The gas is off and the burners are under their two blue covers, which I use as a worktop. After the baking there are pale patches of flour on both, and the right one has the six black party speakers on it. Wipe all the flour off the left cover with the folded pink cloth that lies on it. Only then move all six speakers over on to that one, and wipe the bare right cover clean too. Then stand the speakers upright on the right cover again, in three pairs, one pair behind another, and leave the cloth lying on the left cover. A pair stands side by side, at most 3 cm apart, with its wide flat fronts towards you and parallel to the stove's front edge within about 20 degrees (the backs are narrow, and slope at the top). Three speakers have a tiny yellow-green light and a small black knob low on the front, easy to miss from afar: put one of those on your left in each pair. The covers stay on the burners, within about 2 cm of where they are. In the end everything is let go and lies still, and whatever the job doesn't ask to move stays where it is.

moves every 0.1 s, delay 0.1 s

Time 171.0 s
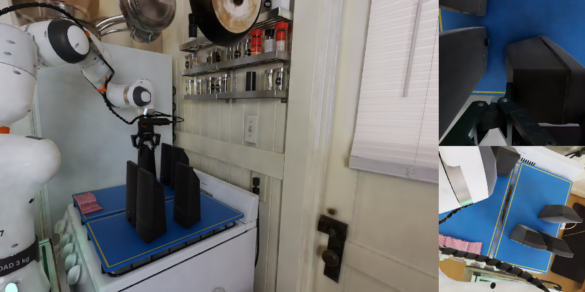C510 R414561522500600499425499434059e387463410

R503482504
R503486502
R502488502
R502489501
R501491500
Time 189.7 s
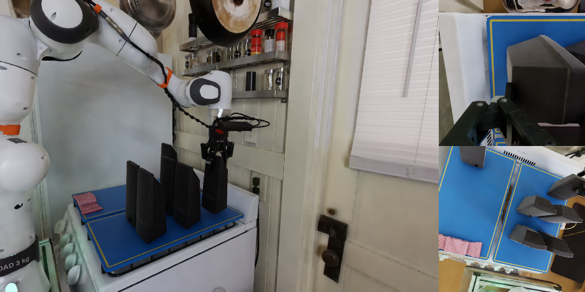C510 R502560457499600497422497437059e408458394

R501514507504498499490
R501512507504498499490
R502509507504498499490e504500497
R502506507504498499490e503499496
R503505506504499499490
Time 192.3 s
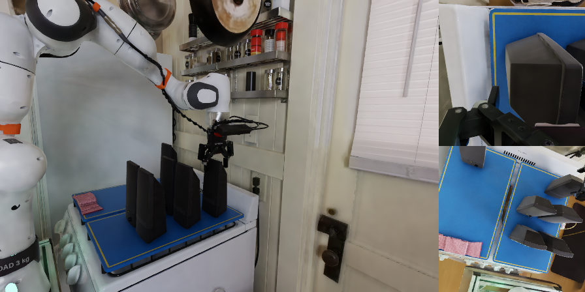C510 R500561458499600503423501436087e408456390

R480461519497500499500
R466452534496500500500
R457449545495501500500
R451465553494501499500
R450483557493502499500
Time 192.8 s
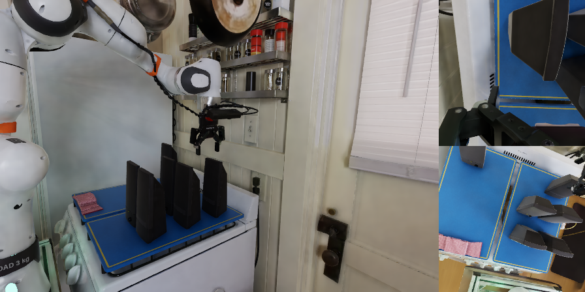C510 R488545473499600506424504435087e404455388

R451499558493502499500
R453508559492502499500
R456511560492502498500
R457512563492503498500
R458511566493503499500
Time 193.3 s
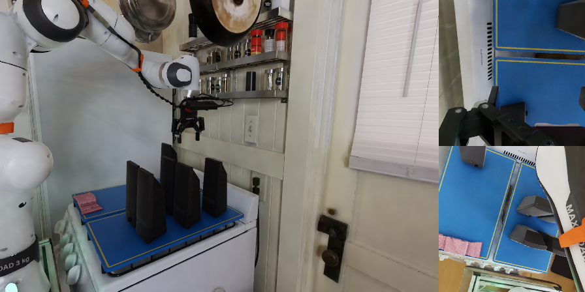C510 R466542496499600506425503434087e400456394

R458511568493503499500
R457511570494503499500
R457511572494503499500
R458512570494503499500e503542559
R460513568494503499500e504547560
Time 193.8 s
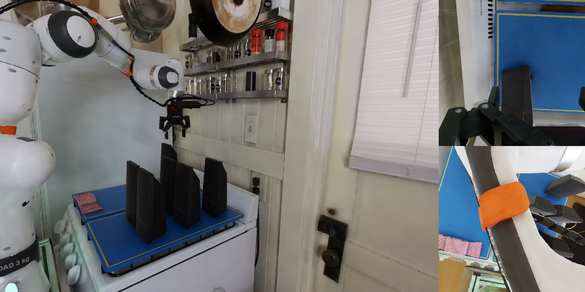C510 R447541520499600505425503434087e398463407

R471514556494503499500
R483514544494503499500
R496515527494503499500
R502514516495503499500
R504514508495503499500
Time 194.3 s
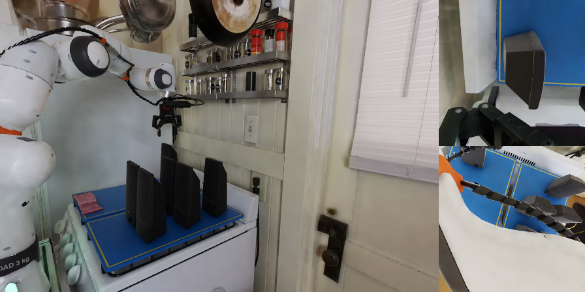C510 R438541535500600504425503434087e398472419

R503513504495503500500
R501513502495503500500
R499513501495503500500
R499512503496502500500
R500509503
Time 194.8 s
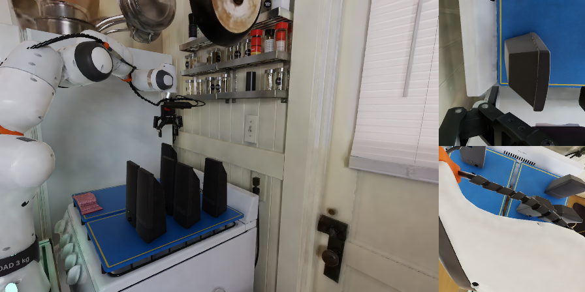C510 R438544536499600501423500436087e399475421

R501504503
hold
R501497499
R500496498
R500497498
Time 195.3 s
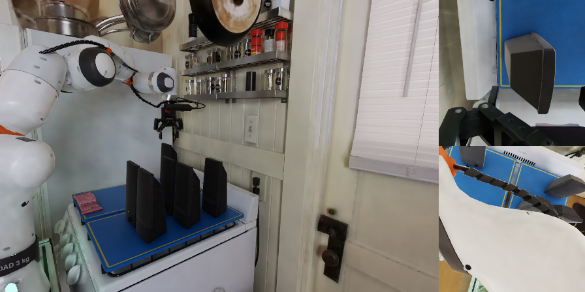C510 R438545537500600500423500436087e399477424

R499499497
R499499497
R499500497
R499500497
R499500497
R499500497
R499501498
R500503499500499499500
R500513500500498499500
R501523502
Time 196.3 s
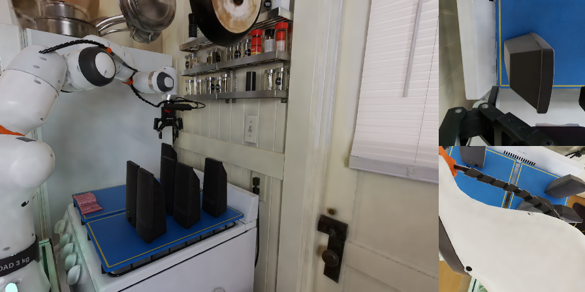C510 R438545536499600499423499436087e399477424

R502538503
R503549505502498498500
R504549506502498498500
R504545506502497498500
R505530507502497498500
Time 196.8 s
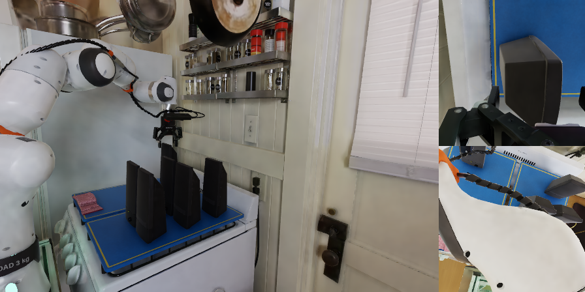C510 R437560535498600498423497436087e399477424

R505518508502498498500
R505508508503498498500
R505504509503498498500
R504503509503498498500
R504503508503498498500
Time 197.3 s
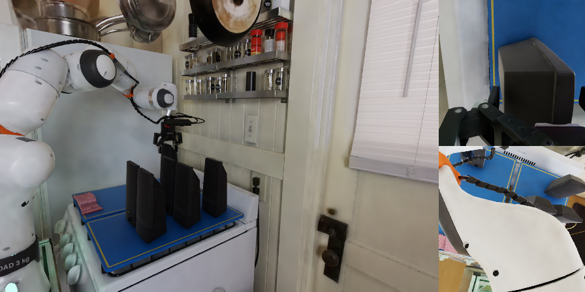C510 R438563536499600498424498436087e399478424

R504503507
R503503504
R502503503
R502502501
R502501501
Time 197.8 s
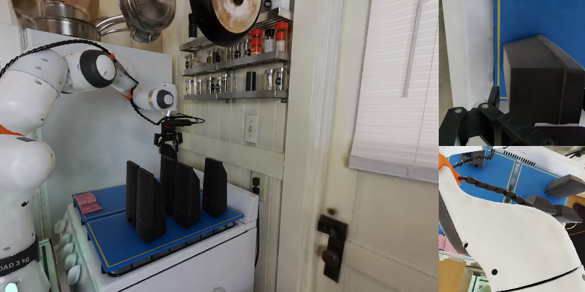C510 R438564537500600500425500434087e399478425

hold
hold
hold
hold
R500500501500500500460
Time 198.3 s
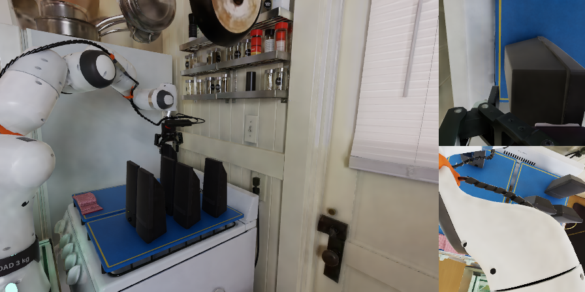C510 R438564537500600500424500434087e399478425

R500500501500500500460
R500500501500500500460
R500500501500500500460
R500500501500500500460
R499500500499500500460
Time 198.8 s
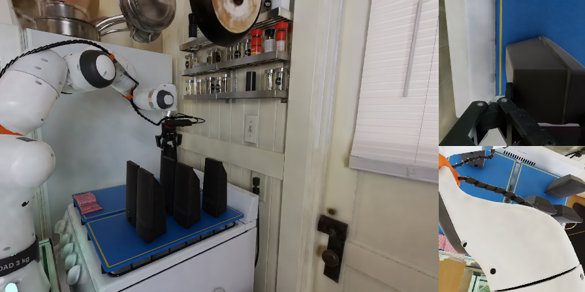C510 R439564537501600501424501434059e399478425

R499500500499500501460
R499500500499500500460
hold
hold
hold
hold
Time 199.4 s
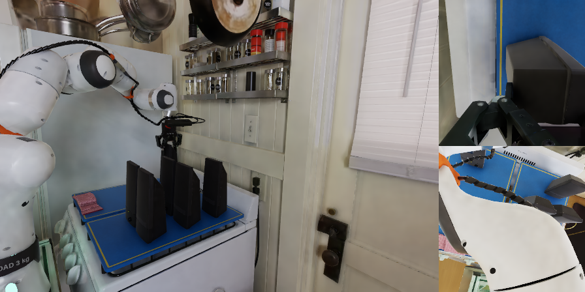C510 R439564537501600500424501434059e399479425

hold
hold
R499493501
R500485504
R501477506
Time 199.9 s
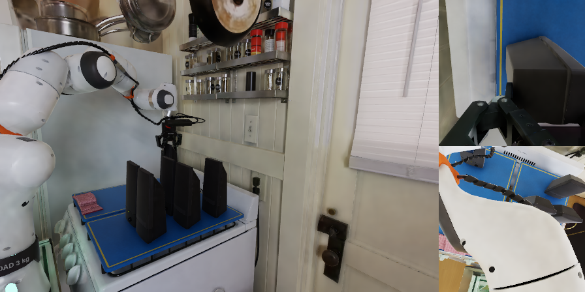C510 R439564538501600500425500434059e399479426

R502469508
R504471507
R505477504
R506484502
R506489500
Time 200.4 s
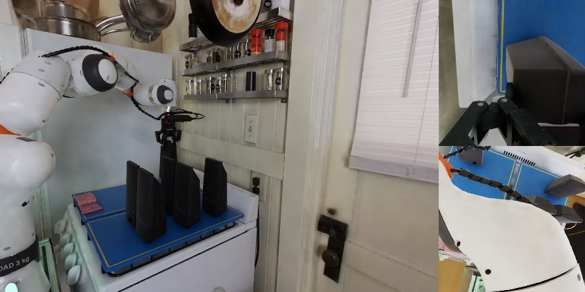C510 R438559540501600499425500433059e399481427

R506490499
R506490499
R505490499
R503492499
R500495498
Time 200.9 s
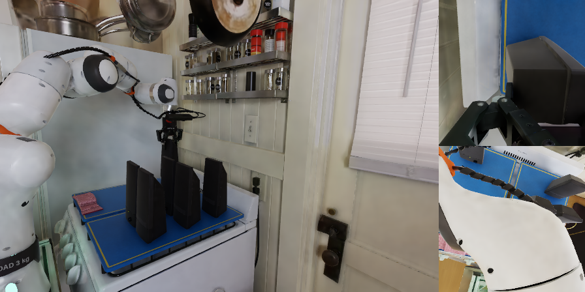C510 R440557540501600500425501434059e399481427

R498497498
R497499498
R497499498
R497499498
R497499498
R498499498
R498500498
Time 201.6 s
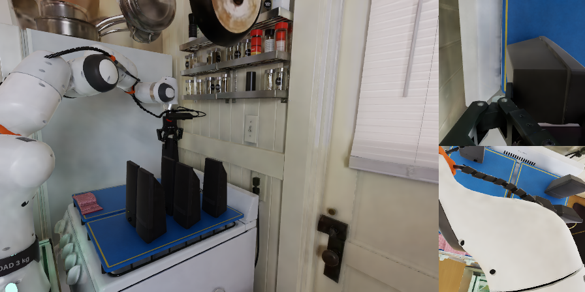C510 R439556540501600500424501434059e400481427

R499501498
R500501498
hold
hold
hold
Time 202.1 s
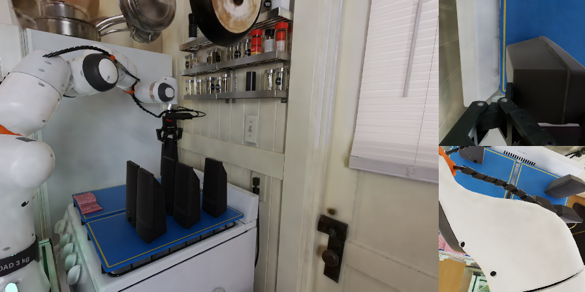C510 R439556539500600499424500435059e400480426

hold
R502500500
R503501498
R510501488
R518500478
R530500460
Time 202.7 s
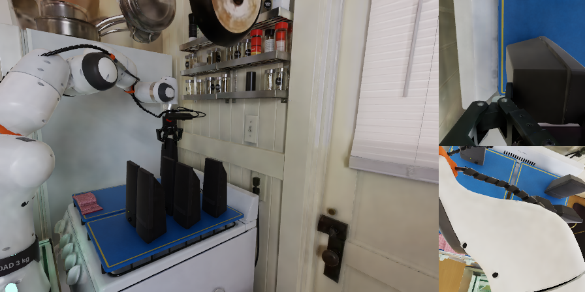C510 R440557537500600499424499435059e400478424

R540499446
R546499433
R548498427502499500490
R549498425
R549499426
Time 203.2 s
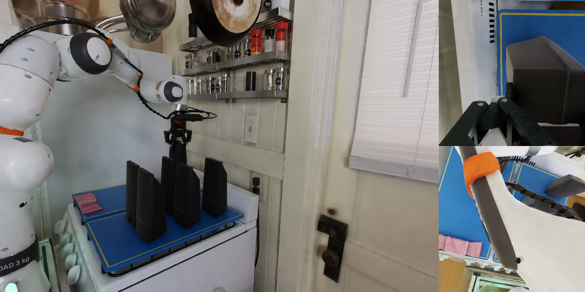C510 R457556516499600498423498437059e402468413

R550499428
R551500430
R550500435502499498490
R548500439502499498490
R539502453502499498490
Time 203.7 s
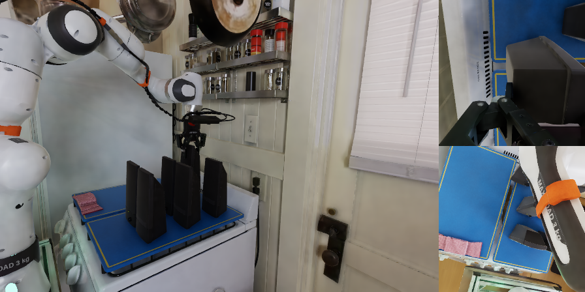C510 R476557489498600498422497437059e404460400

R531504465503498498490
R521506481503498498490
R514508493502498497490
R510507500502498497490
R509505504502498497490
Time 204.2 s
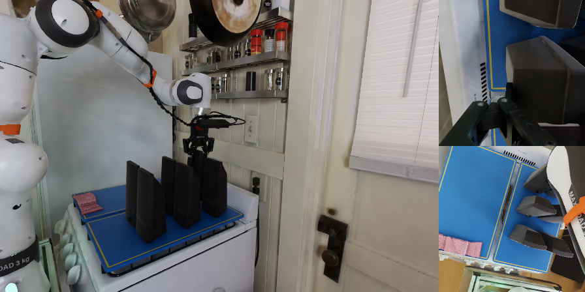C510 R482560478498600498422497437059e405458395

R509505505502498497490
R509506505502498498490
R509507506502498498490
R509508506502498498490
R510506507502498498490
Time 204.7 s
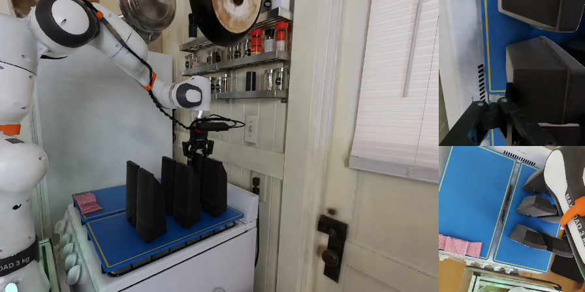C510 R481563478498600498422498437059e405458395

R510504507502499498490
R511502508502499498490
R511501508502499498490
R512500509502499498490
R512500509502499498490
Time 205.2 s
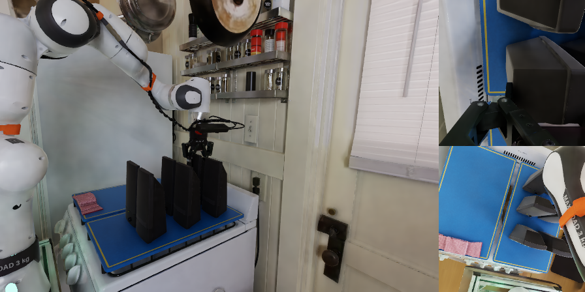C510 R481563478498600499423498437059e405458395

R510501507
R509500506
R507500504
R504499503
R501499502
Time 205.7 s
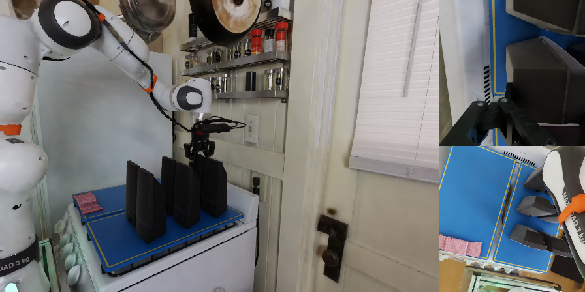C510 R484564479500600500423500436059e406458396

hold
R498499500
R498500500
R498500499
R498500499
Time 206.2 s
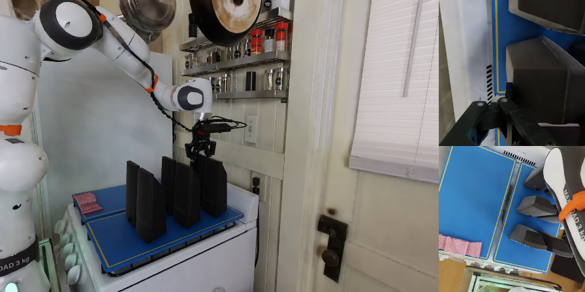C510 R484564480500600500423500436059e406459397

R498500499
R498500499
R498500499
R498500499
R497500497499500500528
R496500496499500500528
R494500493499500500528
R492500490499500500522
R491497489499500500513
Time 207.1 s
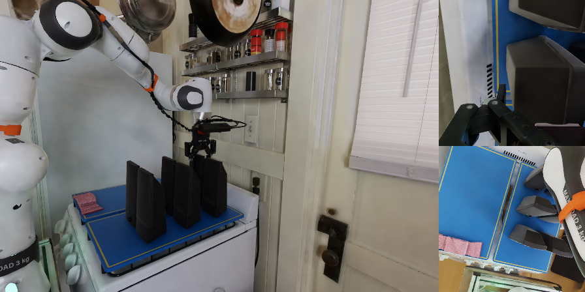C510 R484563480500600501423501436082e406458396

R490495487499500500505
R483476481
R476459475
R474445473
R474439472
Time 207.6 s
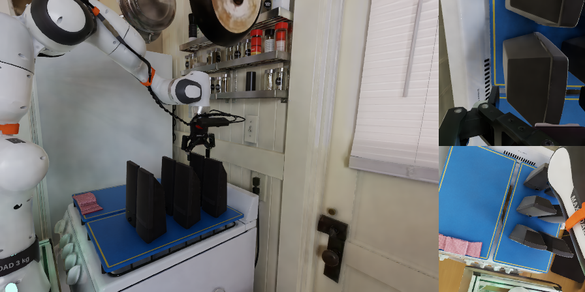C510 R480553478499600502424501435087e404456391

R482455477
R490474484497502499500
R496493488497502499500
R500506491496502498500
R501509492495502498500
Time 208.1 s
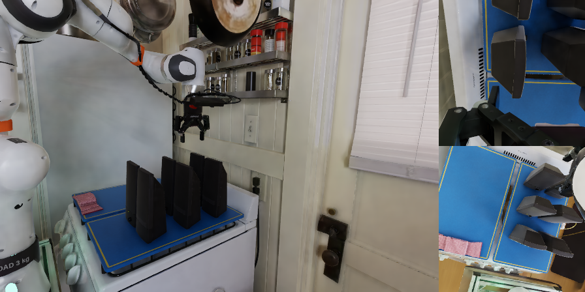C510 R476538475498600504424501435087e400452382

R501510493495502498500
R501509493495502498500
R502509493496502498500
R501508494497501498500
R500505496
R500502498
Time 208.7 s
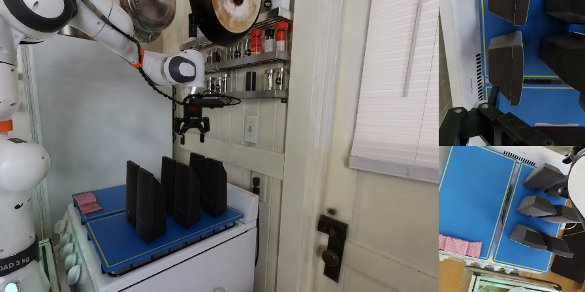C510 R476541473500600500423500436087e400452383

hold
hold
hold
hold
hold
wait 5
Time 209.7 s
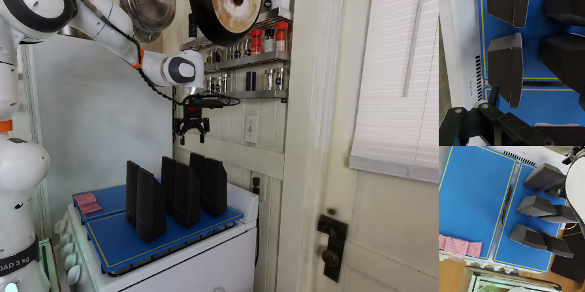C510 R476541473500600500423500436087e400452382

hold
hold
hold
hold
hold
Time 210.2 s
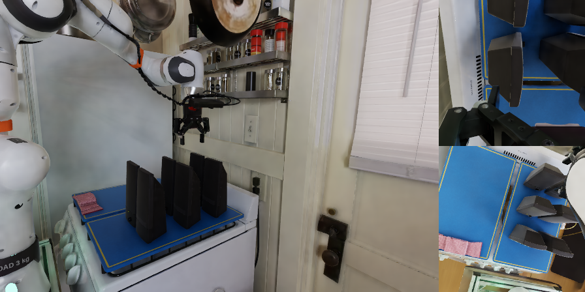C510 R476541473500600500423500436087e400452382

done
